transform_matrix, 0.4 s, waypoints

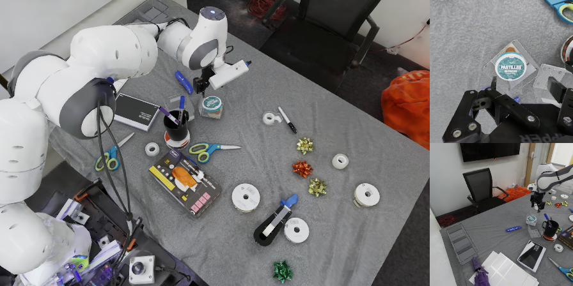R 708 7 147, -2 0 -100, -96 27 2, 82. Camera 193 -443 1052, 35 29 -89, 64 -77 0
matrix: -0.266 -0.964 -0.021 0.708 -0.964 0.266 0.004 0.007 0.002 0.021 -1.000 0.147; gripper: 0.082

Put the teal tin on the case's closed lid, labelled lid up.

matrix: -0.306 -0.952 -0.004 0.717 -0.952 0.306 0.001 0.010 0.001 0.004 -1.000 0.039
